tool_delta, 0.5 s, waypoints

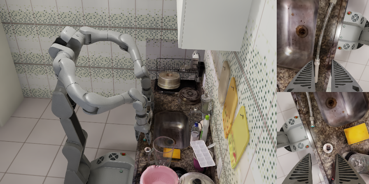R 36 1304 1322, 7 100 4, 90 -4 -44, 77. L 77 1327 1686, 7 98 17, -99 9 -8, 55. Camera 1431, 0 56 83, 100 0 0

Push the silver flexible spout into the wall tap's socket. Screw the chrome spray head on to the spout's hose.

R510513506503496493501 L517491508498494510495
